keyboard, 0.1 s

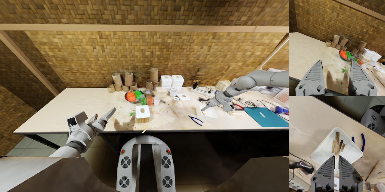R 545 584 476, -11 97 23, -90 0 -44, 16. L -243 416 317, -2 39 92, 94 -32 15, 119. Base. Camera 637, 0 66 75, 100 -1 0

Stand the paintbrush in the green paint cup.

R> a3 r2 w1 z2
